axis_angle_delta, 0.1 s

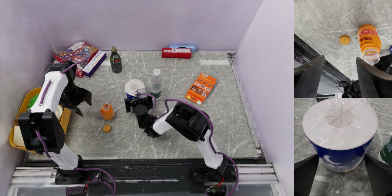R 378 47 55, 97 21 -15, 22 -98 1, 86. L 265 286 154, -1 1 -100, 88 -48 -1, 62. Camera -185 19 961, 53 -2 -85, -2 -100 2

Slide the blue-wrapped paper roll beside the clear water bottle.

right position: -0.2 -0.1 -0.2; rotation: -0.69 0.64 -0.33 0.3; gripper: 8.6
left gripper: 6.1
